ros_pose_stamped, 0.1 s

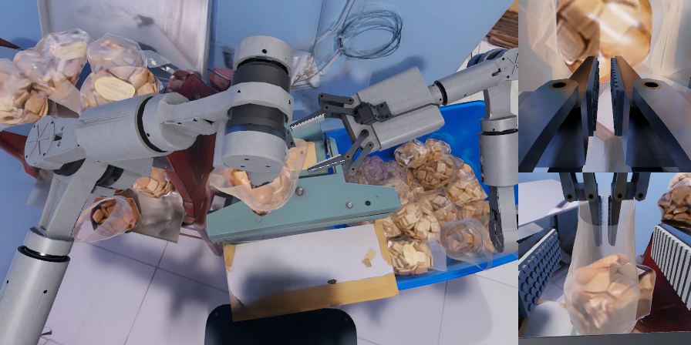R 437 13 378, -34 91 -24, 92 37 14, 63. L 410 93 341, 11 5 -99, -92 -38 -12, 8. Camera 191 74 896, 36 2 -93, 4 -100 0
right_pose: {position: {x: 0.4367, y: 0.0131, z: 0.3777}, orientation: {x: -0.404, y: -0.676, z: -0.387, w: 0.480}}
right_gripper: {position: 0.0635}
left_pose: {position: {x: 0.4102, y: 0.0933, z: 0.3415}, orientation: {x: -0.829, y: 0.555, z: -0.034, w: 0.052}}
left_gripper: {position: 0.0080}

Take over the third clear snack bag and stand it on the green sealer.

right_pose: {position: {x: 0.4367, y: 0.0131, z: 0.3776}, orientation: {x: -0.404, y: -0.676, z: -0.387, w: 0.479}}
right_gripper: {position: 0.0646}
left_pose: {position: {x: 0.4132, y: 0.0824, z: 0.3507}, orientation: {x: -0.828, y: 0.557, z: -0.034, w: 0.052}}
left_gripper: {position: 0.0053}
